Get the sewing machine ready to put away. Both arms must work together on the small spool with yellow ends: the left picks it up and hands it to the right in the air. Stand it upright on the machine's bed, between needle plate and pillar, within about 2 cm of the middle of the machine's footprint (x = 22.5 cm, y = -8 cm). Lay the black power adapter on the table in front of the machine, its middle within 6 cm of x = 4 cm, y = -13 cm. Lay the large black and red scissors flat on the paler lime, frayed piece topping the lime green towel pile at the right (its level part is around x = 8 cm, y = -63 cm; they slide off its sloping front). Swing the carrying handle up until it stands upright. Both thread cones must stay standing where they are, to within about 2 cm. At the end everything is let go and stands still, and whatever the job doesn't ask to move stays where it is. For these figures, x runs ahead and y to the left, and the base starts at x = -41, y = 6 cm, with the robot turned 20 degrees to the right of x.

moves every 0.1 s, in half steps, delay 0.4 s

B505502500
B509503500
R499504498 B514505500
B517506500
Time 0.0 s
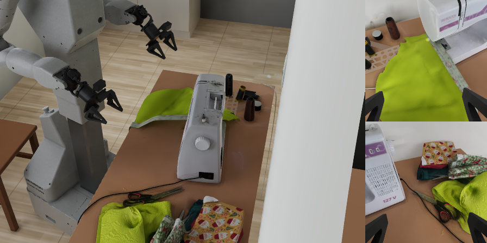C539 R434757580577540451446501416089e306741672 L484755688564563456444499417089e359734770 E500560

B519507500
B519508500
B519508500
B519508500
B519507500
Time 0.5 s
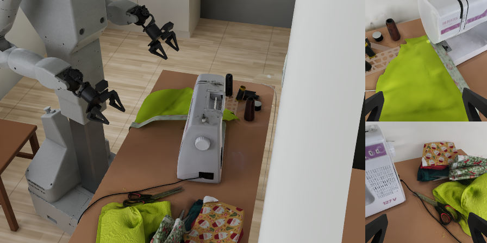C539 R437757579577540451446501416089e309741671 L487755687564563456444499417089e362734769 E500560

B518507500
B518507500
B518507500
B519508500
B519508500
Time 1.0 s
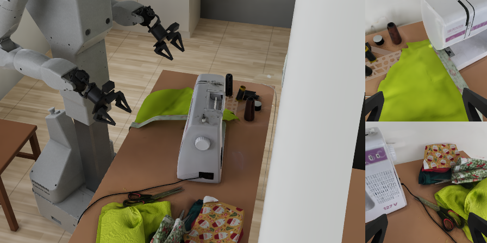C539 R443757577577540451446501416089e315741670 L493755686564563456444499417089e368734768 E500560

B519508500
B519507500
B519507500
B519507500
B519507500
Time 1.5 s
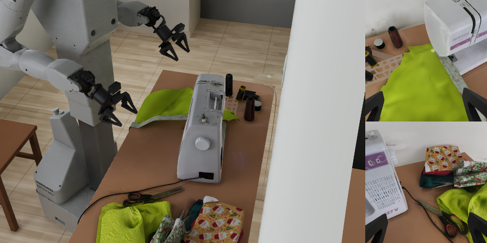C539 R449757576577540451446501416089e321741668 L499755685564563456444499417089e373734766 E500560

B519508500
B518508500
B518508500
B518507500
B519507500
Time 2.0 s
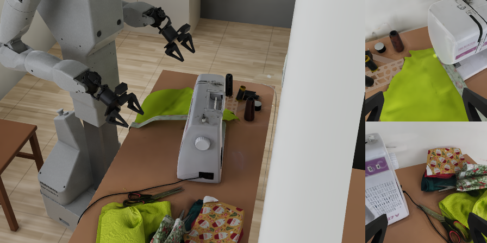C539 R455757574577540451446501416089e327741667 L505755683564563456444499417089e379734765 E500560

B519507500
B514506500
B510504500
B505502500
hold
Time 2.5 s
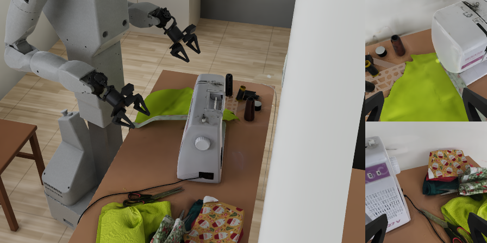C539 R461757573577540451446501416089e332741665 L511755682564563456444499417089e385734763 E500560

hold
hold
R512494506496492505460
R523488513494484509460
R541478521490472514460
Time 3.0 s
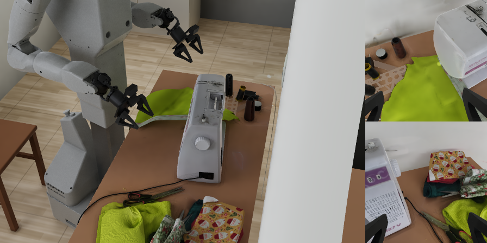C539 R463757572577540451446501416089e334741663 L513755681564563456444499417089e387734763 E500560

R552470523487466516476
R556466522482464517492
R554466519482464517500
R554468521484464519500
R552468520482464517500
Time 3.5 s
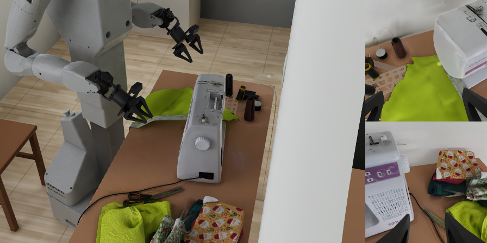C539 R469756577580546461460494409031e334742653 L513755681564563456444499417089e387734763 E500560

R554470519482464517500
R551474518482466517500
R552478515482466517500
R553482517484466519500
R553484514484466519500
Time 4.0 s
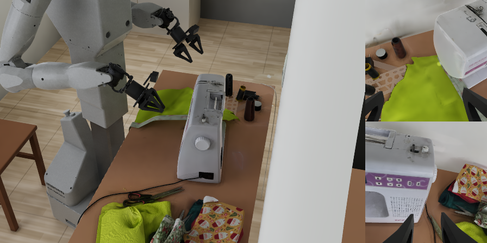C539 R482749584582555481492478403030e337743624 L513755681564563456444499417089e387734763 E500560

R556484515484464519500
R557486516482462520500e578464384
R560488517480460521500e588458384
R564490519479458522500e599452386
R567490520478454525500e608446389
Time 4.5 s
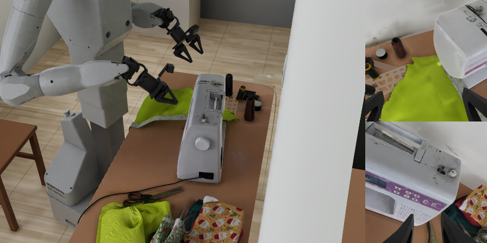C539 R493747590576565497523469408030e347739598 L513755681564563456444499417089e387734763 E500560

R572492521476452526500e621440393
R575494521475448527500e632436399
R580496525473444528500e642432407
R584496527473442531500e653428415
R589496527471440532500e664424424
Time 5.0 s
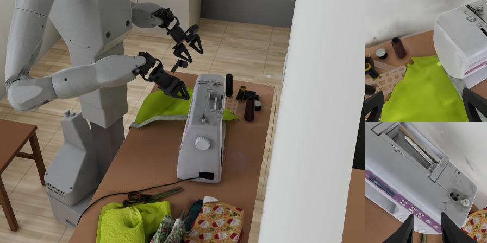C539 R503747595567574508548465420030e362733580 L513755681564563456444499417089e387734763 E500560

R593496526469436533500e673422434
R595496529468434534500e682420448
R598496533469434533500e684420461
R582494524473444528500e655432471
R577492520475450527500e645436481
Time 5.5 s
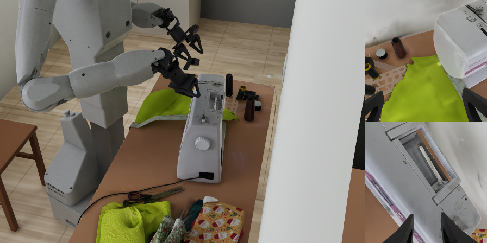C539 R512748599554583515571466438030e379725570 L513755681564563456444499417089e387734763 E500560

R567490517477456523500e629442489
R559490515481464518500e607450497
R548490513485472513500e582462502
R531488510492486506500
R517490508497492502500
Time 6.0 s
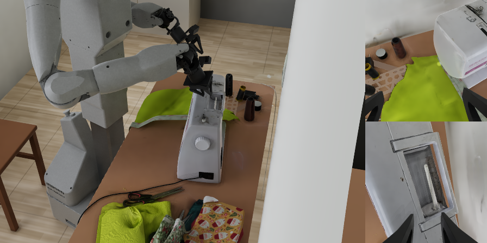C539 R523750604535592518590473466030e400717566 L513755681564563456444499417089e387734763 E500560

R507506507496490505500
R510508508496490505500
R514504510496490505500
R515496511497492502500
R508496509497494502500
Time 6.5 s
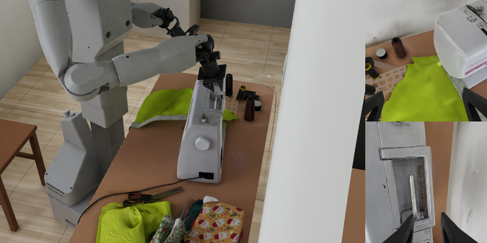C539 R530748606526595516596477481030e414711566 L513755681564563456444499417089e387734763 E500560

R501502504
R498504501
R498504501
R498504501
hold
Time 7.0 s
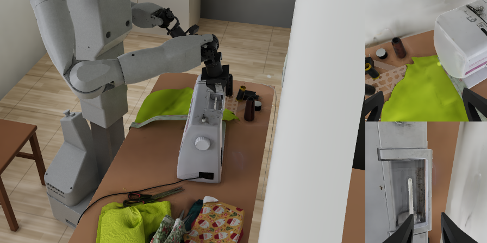C539 R533748607523596515597479486030e418710567 L513755681564563456444499417089e387734763 E500560

hold
hold
hold
R506518501
R511534502
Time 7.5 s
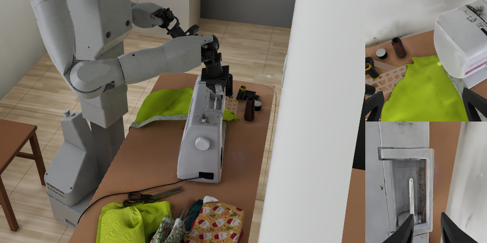C539 R532749607522596515597480487030e418710567 L513755681564563456444499417089e387734763 E500560

R513548505
R513548508
R510546510
R507532507
R507522507
R506520505
R505520507
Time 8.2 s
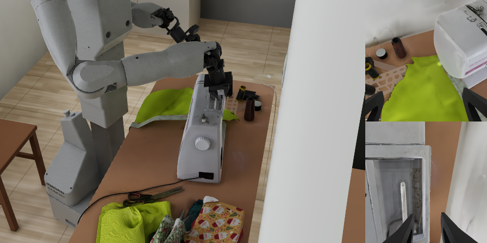C539 R535757607522597514597480487030e419712570 L513755681564563456444499417089e387734763 E500560

R503520508
R502514506
R502512506
R503514505
R503518505
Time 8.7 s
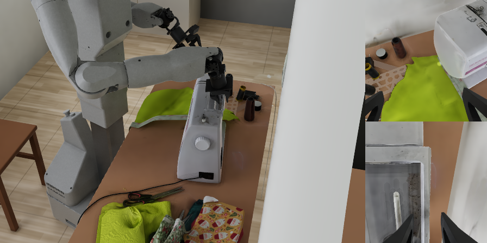C539 R537762607522597514597480487030e420713572 L513755681564563456444499417089e387734763 E500560

R502514506
R499506506502500499477
R501502504502500499477
R499500503502500499489
hold
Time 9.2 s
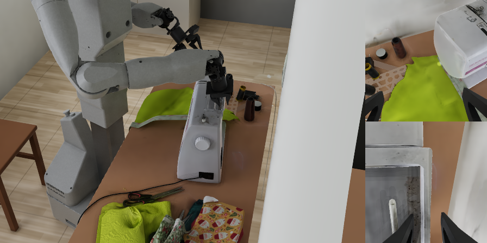C539 R537765608522597514597480487030e420714573 L513755681564563456444499417089e387734763 E500560

R502500503
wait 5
R503492501498500489500
R502486499496500481500
R502476499496500469500
R500470500496500462500
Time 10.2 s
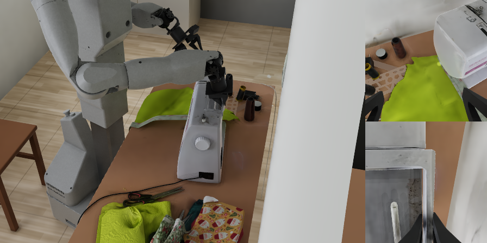C539 R537765608522596514597480487011e418715573 L513755681564563456444499417089e387734763 E500560

R494466499493502458500
R493466500493502458500
R488466501494500460500
R486466500496500462500
R481466501494500460500
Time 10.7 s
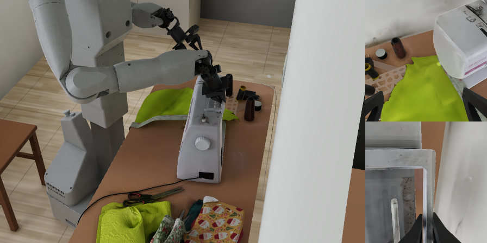C539 R537760608547587511588454488011e408718570 L513755681564563456444499417089e387734763 E500560

R480468502494500460500
R475472503494500460500
R472474502494500463500
R471476503494500463500
R472480502495500465500
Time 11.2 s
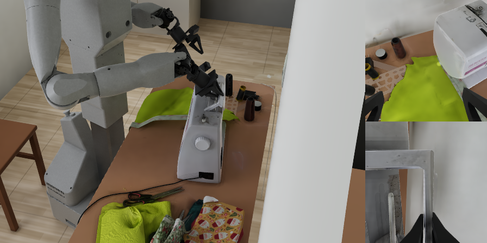C539 R535753608576565507565425491009e391723569 L513755681564563456444499417089e387734763 E500560

R478488500498500480500
R480490502497498485500
R481494504497498485500
R481488504496500481500e467510513
R482490505499500484500e471510515
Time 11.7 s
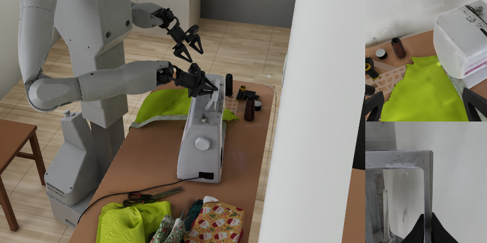C539 R530748609593537504537407495008e377727571 L513755681564563456444499417089e387734763 E500560

R483490504500500486500
R483492504499500484500
R485492503498498487500
R491494504498498494500
R497496502
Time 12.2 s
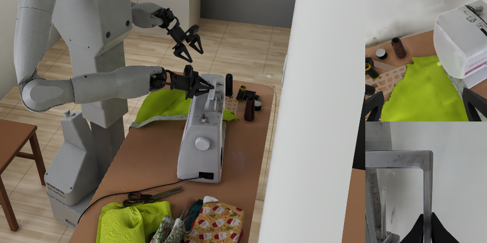C539 R526746610597522504522403497009e370729574 L513755681564563456444499417089e387734763 E500560

R498494501
R499494503
R499496503
R499494503
R498494501
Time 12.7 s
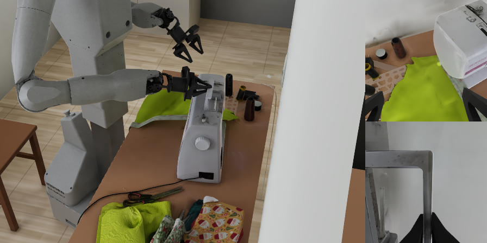C539 R525746610599516504516401498009e368730575 L513755681564563456444499417089e387734763 E500560

R498494501
R499494503
R499494503
R499494503
R499494503
R501494502
R501494502500500500523 L516510509501510502463
R499494503500500500523 L530520516501520502463
R501498497500502500516 L552532530504528502476
R502504492 L562534530504534502500
R503504493 L548524520503526501500e598494579
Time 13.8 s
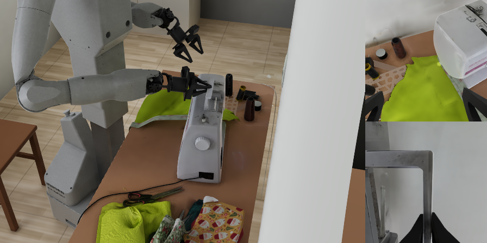C539 R524745611599516505516401498016e368730575 L513756681562563454442497419076e391734766 E500560

R477498494 L554526526503528501500e607484585
R452492494 L556532529504534502500
R454494493 L550528527504528502500e596478565
R447500490504500502531 L550524527504526499500e596474558
R435500494510500500531 L549524522503526501500
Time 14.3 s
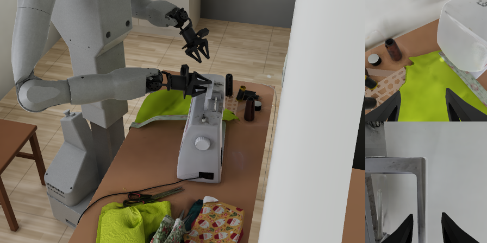C539 R524744611599516505516401498032e365729574 L523763686548566442425496434051e410733782 E500560

R425494503512500499518 L549526525504526502500
R428524508521500505500 L556530529504530502500
R440538515531500506500 L563532532504534502500
R462530512524500503500 L554524526503524501500
R466530518524498503500 L557522526503524501500
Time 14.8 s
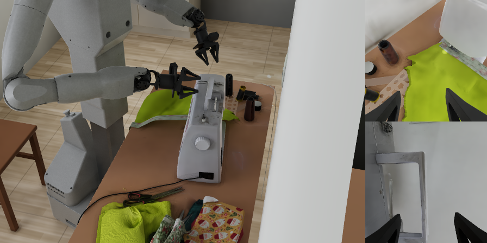C539 R509743612599515506516401493061e355726572 L533770692531568434412495454051e431727795 E500560

R465532517529498504500 L553526524501532502500
R474524511523500501500 L549526525504524502500
R470530513524500503500e470506523 L565518531504522499500
R464536518529498504500 L560520524500530500500
R470530513524500503500 L549524522501524502500
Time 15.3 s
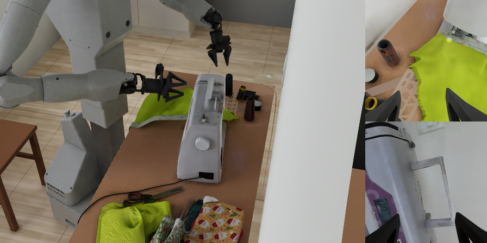C539 R498750616598517511520407469061e343724575 L543779697509569428403491480051e452721801 E500560

R468534517524498503500 L559514525502518499500
R484518509516500501500 L540504512502516499500
R478522507518500502500 L542514515503518501500
R487512502513500501500 L533510513500516500500
R488512503510500500500 L536510514502510499500
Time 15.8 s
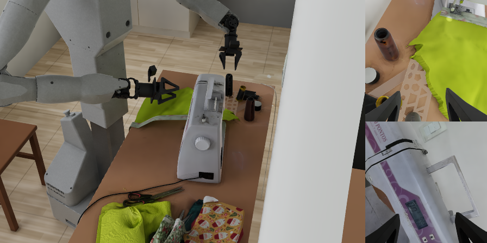C539 R491758620597517517523416450061e337725579 L555784704493570429401490500051e470717799 E500560

R480522509518500502500 L538506510500514500500
R483516507516500501500 L534510511500516500500
R475528513519500504500 L545512516500516500500
R485516506514500503500 L538508513500514500500
R488512503511500502500 L534506508500510500500
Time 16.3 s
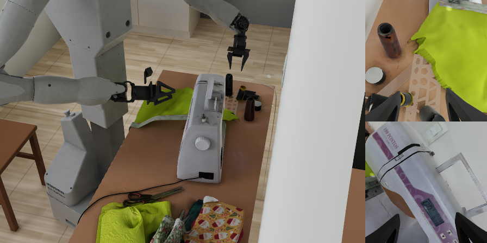C539 R488761622597516519524422442061e334725581 L560788707483571431401488512051e479716794 E500560

R481520508518500502500 L533508506498514501500
R485516506516500501500 L530516509500516500500
R474528511519500504500 L549522515500522500500
R478520510518500502500 L542512512498520501500
R470528516526498502500 L551516514501522502500e563496423
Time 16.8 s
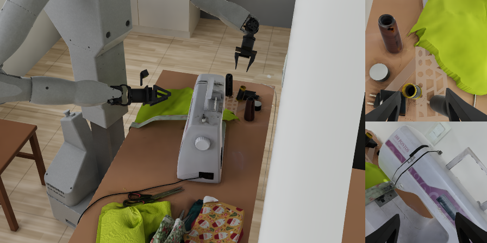C539 R483765625596514522526433430061e331725583 L567792712471571435405486527051e489717785 E500560

R462540519534498503500 L552516513501522502500
R455548523538498506500 L539508505500516500500e552490438
R453550527538498506500e477506530 L528500498497508499500e534488465
R453548530538498506500e478506532 L515492494
R455546530538500506500 L508492497
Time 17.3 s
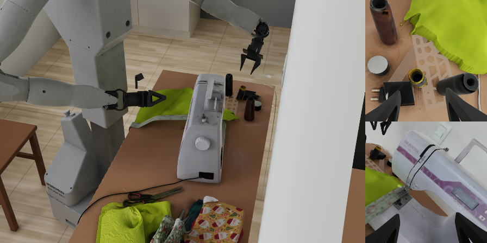C539 R476772628596511526528450418061e327725586 L575798717460571442411484542051e498717774 E500560

R474528515524500503500 L501500504
R477524513518500502500 L499502503
R480520514518498502500
R478522520518498502500 Le505488511
R479522519517498503500 Le506486513
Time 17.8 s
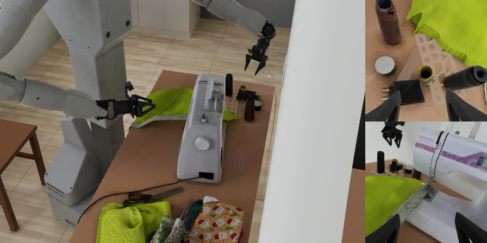C539 R465784633595508530531478408061e323725591 L578797716458570442412485546051e504716767 E500560

R484516516511500502500 L505496507
R487512513510500500500 L510492500
R489510512510498500500 L502498499
R487512513511498502500 L496502498
R487512513508498502500 L494504499
